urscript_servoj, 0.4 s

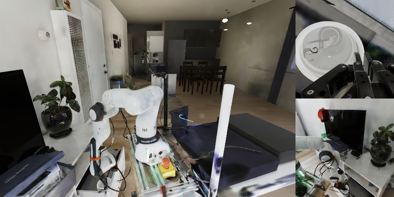R joints -49 98 4 -93 7 188 -67, 267 -255 207, -2 10 -99, -20 97 10, 11. Camera 170 668 1247, -25 -91 -33, -96 26 0
servoj([-0.8628, 1.7056, 0.0725, -1.6153, 0.1141, 3.2736, -1.1738])
rq_move(223)

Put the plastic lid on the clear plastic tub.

servoj([-0.8641, 1.7525, 0.0727, -1.5416, 0.1117, 3.2501, -1.1732])
rq_move(255)
